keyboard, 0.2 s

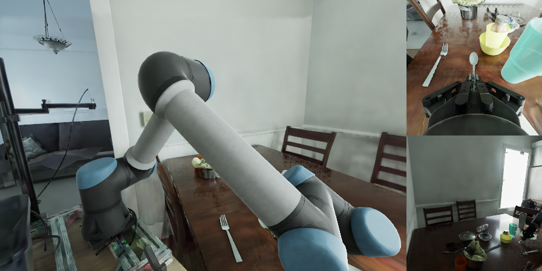R 227 436 446, -22 69 69, 95 1 30, 9. Camera 475, -1 21 98, 100 4 0

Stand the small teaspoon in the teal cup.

> r32 k7 l2 x8
